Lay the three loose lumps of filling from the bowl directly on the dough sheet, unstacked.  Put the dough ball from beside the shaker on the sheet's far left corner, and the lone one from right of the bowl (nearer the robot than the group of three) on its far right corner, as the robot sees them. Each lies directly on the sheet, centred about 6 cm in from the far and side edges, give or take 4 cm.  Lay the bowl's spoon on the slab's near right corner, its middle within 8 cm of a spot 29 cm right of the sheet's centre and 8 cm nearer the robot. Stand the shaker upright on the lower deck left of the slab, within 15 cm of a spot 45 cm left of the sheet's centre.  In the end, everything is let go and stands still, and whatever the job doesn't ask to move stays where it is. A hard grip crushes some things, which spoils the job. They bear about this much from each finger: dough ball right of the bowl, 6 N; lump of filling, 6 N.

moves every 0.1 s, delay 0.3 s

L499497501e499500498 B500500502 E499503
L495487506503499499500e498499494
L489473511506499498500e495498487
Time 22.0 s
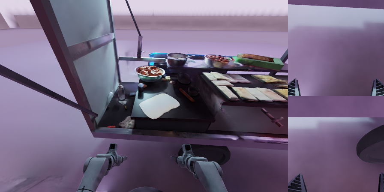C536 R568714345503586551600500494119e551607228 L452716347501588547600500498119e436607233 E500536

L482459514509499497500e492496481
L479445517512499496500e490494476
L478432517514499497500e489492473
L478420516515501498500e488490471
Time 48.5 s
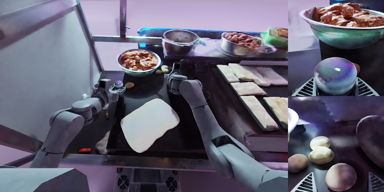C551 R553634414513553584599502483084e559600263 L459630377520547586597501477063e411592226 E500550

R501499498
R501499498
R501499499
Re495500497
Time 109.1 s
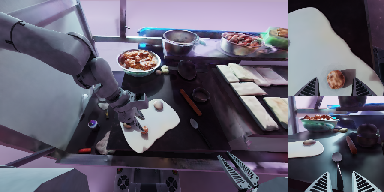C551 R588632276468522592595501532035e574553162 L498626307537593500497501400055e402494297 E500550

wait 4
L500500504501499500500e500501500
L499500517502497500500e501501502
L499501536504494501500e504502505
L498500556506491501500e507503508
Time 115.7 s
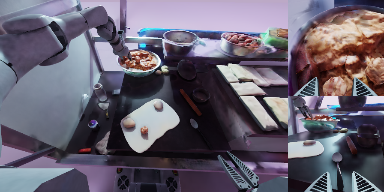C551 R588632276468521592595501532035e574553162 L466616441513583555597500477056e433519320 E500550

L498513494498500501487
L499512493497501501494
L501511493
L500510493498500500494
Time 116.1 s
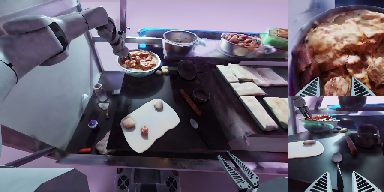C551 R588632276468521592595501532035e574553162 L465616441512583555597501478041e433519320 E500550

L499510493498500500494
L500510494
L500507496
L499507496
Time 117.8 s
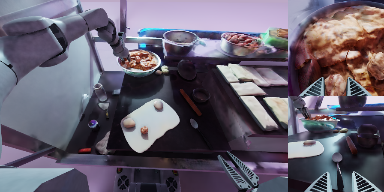C551 R588632276468521592595501532035e574553162 L466619439512584553597500477036e433520320 E500550

hold
hold
L500501501500500500511
L500501501500500500511
L500501501500500501508
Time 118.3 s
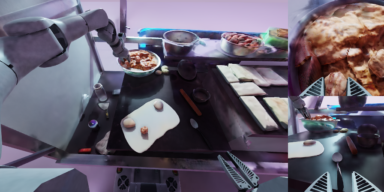C551 R588632276468521592595501532035e574553162 L466619439512584553597500477036e433520320 E500550

hold
L499501501500500500495
L499501501500500500494
hold
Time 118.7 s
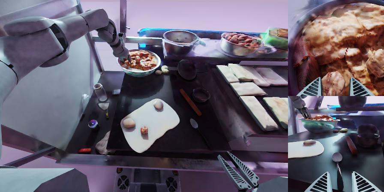C551 R588632276468521592595501532035e574553162 L466619439512584553597501477045e433520320 E500550

hold
L500501501500500500494
L500501501500500500493
hold
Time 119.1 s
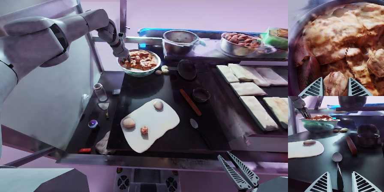C551 R588632276468521592595501532035e574553162 L466619439512584553597501477040e433520320 E500550

hold
hold
hold
L500501501500500500511
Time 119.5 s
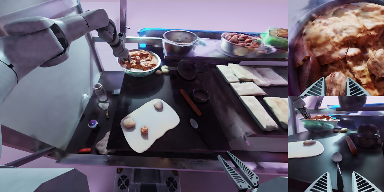C551 R588632276468521592595501532035e574553162 L466619439512584553597501477033e433520320 E500550

L500501501500500500511
L500502501500500500507
L500503502
L500504502
L500503503
L500503503
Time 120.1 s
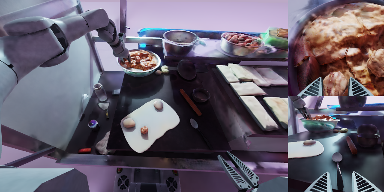C551 R588632276468521592595501532035e574553162 L466619439512584553597501477042e433520320 E500550

L500503503
L501503503
L501503503
L501503503
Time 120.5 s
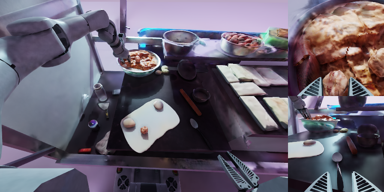C551 R588632276468521592595501532035e574553162 L466620439512584553597501477042e435520320 E500550

L501503502
L501503502
L501504502
L501503502
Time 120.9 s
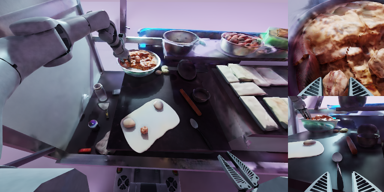C551 R588632276468521592595501532035e574553162 L466621440512584553597501477042e436520320 E500550

L501503501
L501503500
L501503500
L501503500
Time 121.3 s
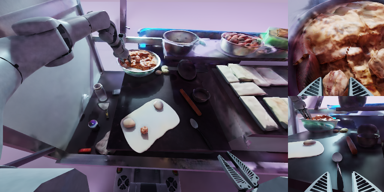C551 R588632276468521592595501532035e574553162 L466621441512584553597501477043e437520321 E500550

L501502500
L501503500
L501503500
L501502500
L501502500
L501502500
L501502500
L501503500
L501503500499500500493
L501502500499500500493
L500502500500500500495
L499502500
L499502499
L499502500
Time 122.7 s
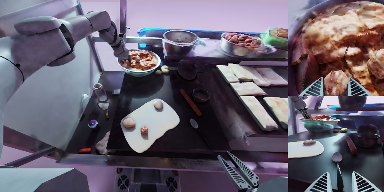C551 R588632276468521592595501532035e574553162 L467621441512584553597501477037e438520321 E500550

L499502500
hold
hold
hold
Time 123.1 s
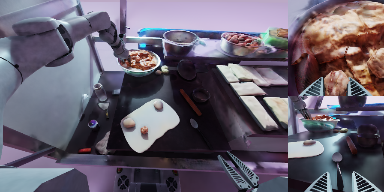C551 R588632276468521592595501532035e574553162 L466621441512584553597501477037e437520321 E500550

L500499500
L500497499
L500495498
L502494498
L502494498
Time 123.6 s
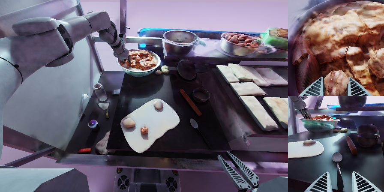C551 R588632276468521592595501532035e574553162 L465621441511584553597502477037e436520320 E500550

L502492499
L502488499
L502485499
L503483499
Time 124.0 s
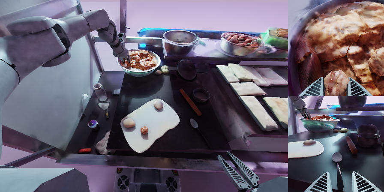C551 R588632276468521592595501532035e574553162 L465620440511584553597502477037e434520320 E500550

L503485499
L502484498
L501484497
L501483496
